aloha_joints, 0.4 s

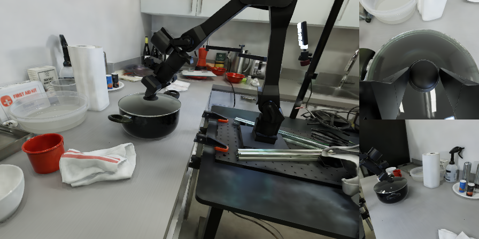R joints -8 100 59 -13 0 0, 426 -64 152, 59 -9 -80, -14 -99 0, 50. Camera 187 549 380, 17 -87 -46, -97 -23 8
[-0.148, 1.737, 1.028, -0.226, 0.002, -0.005, 0.58]

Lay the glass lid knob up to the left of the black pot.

[-0.146, 1.738, 1.030, -0.230, -0.002, -0.006, 0.00]
